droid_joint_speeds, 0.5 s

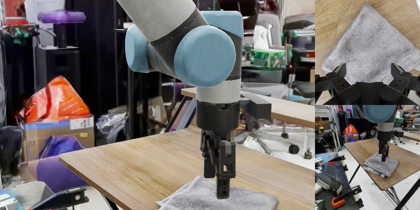R joints -191 -61 113 -142 -90 11, 561 24 58, 0 0 -100, -38 -93 0, 85. Camera 126 -538 362, 48 85 -22, 87 -49 0

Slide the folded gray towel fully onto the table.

[-0.01, 0.10, 0.03, -0.13, 0.00, -0.01, 0.00]
